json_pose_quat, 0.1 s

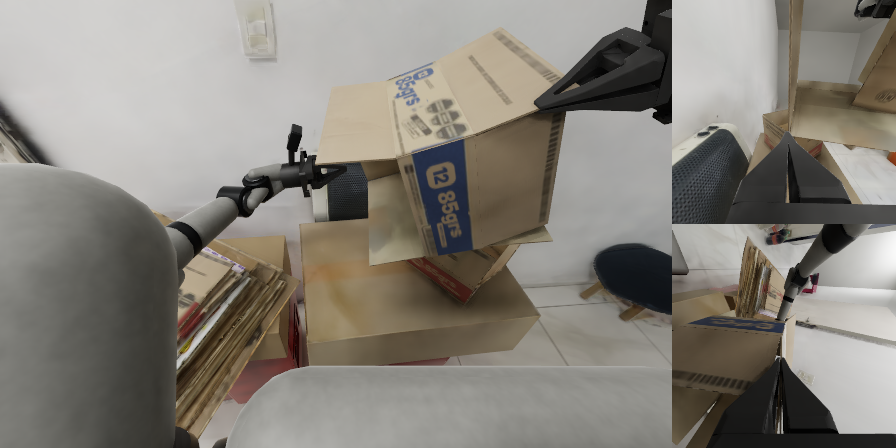R 338 -151 545, 7 87 -50, 0 50 87, 2. L 591 45 301, 7 -99 11, -100 -6 3, 0. Base. Camera 64 60 647, 71 -1 -70, 0 -100 1
{"right": {"position": [0.338, -0.151, 0.545], "rotation": [0.032, 0.016, 0.864, 0.501], "gripper": 0.002}, "left": {"position": [0.591, 0.045, 0.301], "rotation": [0.516, 0.495, -0.448, 0.535], "gripper": 0.000}, "base": [0.000, 0.000, 0.000]}

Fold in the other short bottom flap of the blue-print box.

{"right": {"gripper": 0.000}, "left": {"position": [0.615, 0.037, 0.309], "rotation": [0.517, 0.491, -0.449, 0.539]}}
